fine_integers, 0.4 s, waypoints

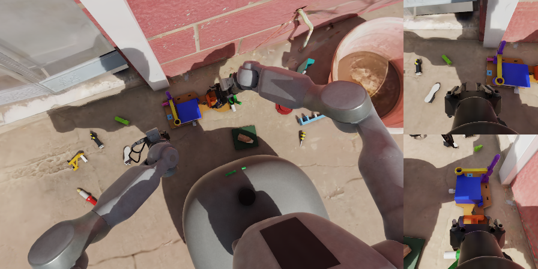R 507 1 29, 1 50 -86, 100 -2 1, 60. L 432 266 102, 37 14 -92, 13 -99 -11, 27. Camera 312 99 1142, 5 -2 -100, -32 -95 0
50705,141,2914,-19419,-19149,-5302,6001,43162,26646,10164,-29525,-1554,-5837,2728

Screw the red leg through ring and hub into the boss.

50694,147,2914,-19435,-19132,-5310,1879,33406,39796,8508,-27467,-3747,-7906,3244
